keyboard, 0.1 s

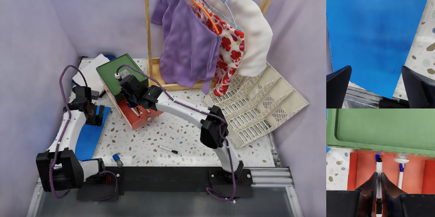R -153 786 491, -48 66 58, 77 0 64, 8. L -367 858 405, -27 89 36, 95 30 0, 86. Camera 968, 0 87 49, 100 0 0

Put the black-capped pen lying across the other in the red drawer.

R> d1 f7 w1 x8
